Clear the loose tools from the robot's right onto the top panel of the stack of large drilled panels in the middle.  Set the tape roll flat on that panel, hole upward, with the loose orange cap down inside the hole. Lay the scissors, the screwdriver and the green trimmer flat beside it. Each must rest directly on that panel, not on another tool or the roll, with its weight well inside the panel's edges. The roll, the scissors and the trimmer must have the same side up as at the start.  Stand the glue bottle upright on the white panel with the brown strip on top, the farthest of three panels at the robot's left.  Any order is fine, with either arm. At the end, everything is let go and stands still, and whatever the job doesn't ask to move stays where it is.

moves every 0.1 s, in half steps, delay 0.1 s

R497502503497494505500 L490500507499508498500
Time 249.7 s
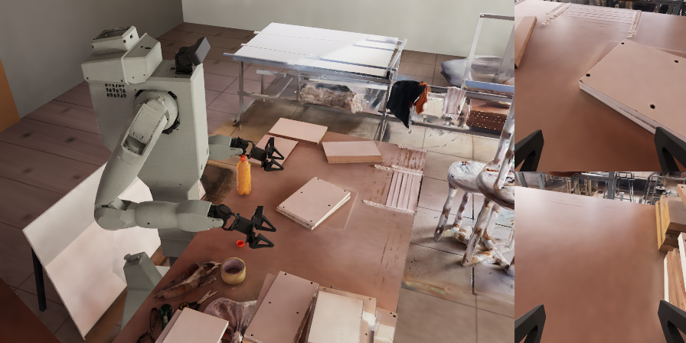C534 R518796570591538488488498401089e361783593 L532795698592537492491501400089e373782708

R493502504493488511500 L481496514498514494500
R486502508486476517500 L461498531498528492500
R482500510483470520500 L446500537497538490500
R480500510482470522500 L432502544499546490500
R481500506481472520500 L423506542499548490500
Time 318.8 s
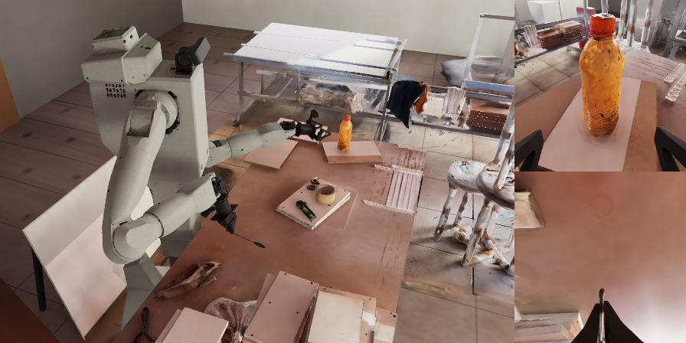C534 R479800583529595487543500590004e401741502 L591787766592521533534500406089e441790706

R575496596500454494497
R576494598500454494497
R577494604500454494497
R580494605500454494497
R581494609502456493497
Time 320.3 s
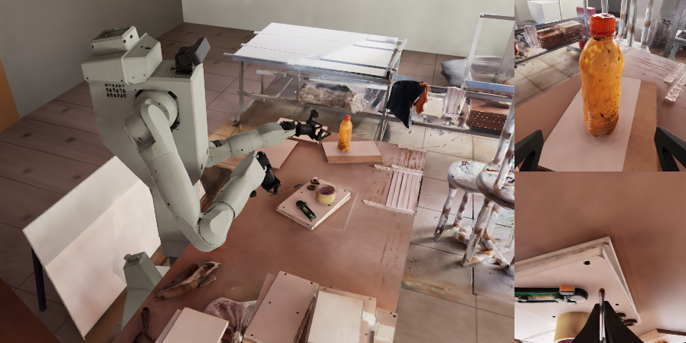C534 R523801648534591522449498586004e458761537 L591787766592521533534500406089e441790706

R555538531499490496497
R541562511e538476509
R530576501e539468503
R522560497
R529534493
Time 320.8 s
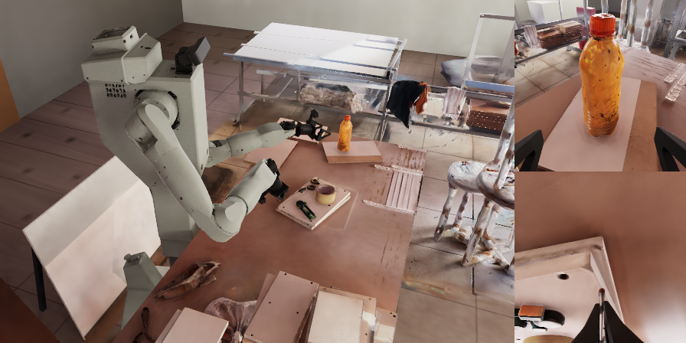C534 R531816654532592524443498582004e469756542 L591787766592521533534500406089e441790706

R511522501e525476499
R497518509e530468497
R501506504
R506500500
R498504501
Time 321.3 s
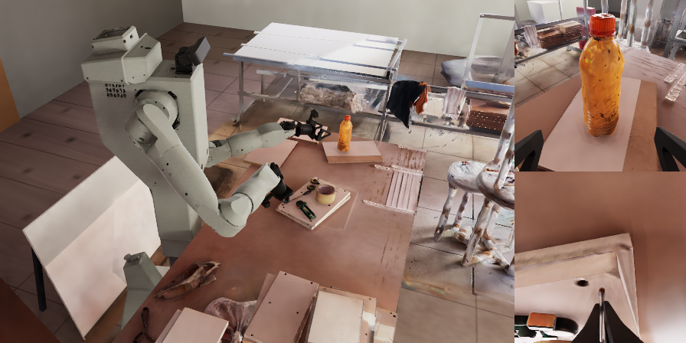C534 R535819653535591524443500582004e473752542 L591787766592521533534500406089e441790706

R497504503
R497504503
R497502503
hold
hold
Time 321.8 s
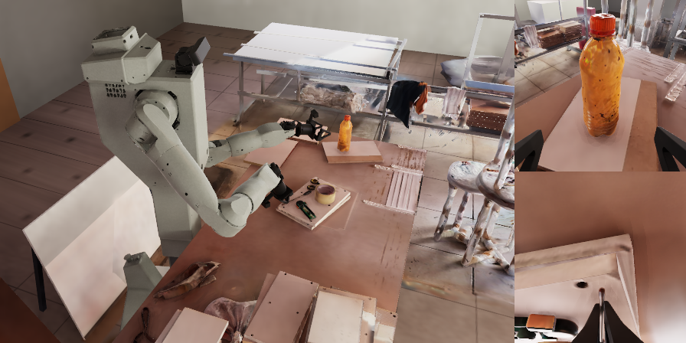C534 R535819653534591524443500582004e473752542 L591787766592521533534500406089e441790706

hold
hold
R500500500500500500515
R499500498500500500515
R498500499500500500512
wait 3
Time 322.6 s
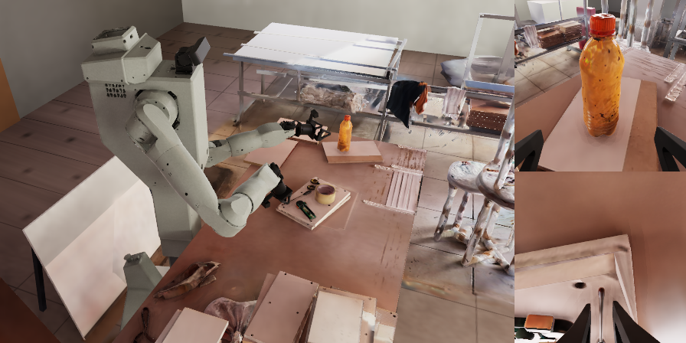C534 R535819654534591524443500582017e473752542 L591787766592521533534500406089e441790706

hold
R493480496
R486462489
R479440487
R485428479501504502500e517452466
R505432488498512509500e535448485
R530432495497520511500
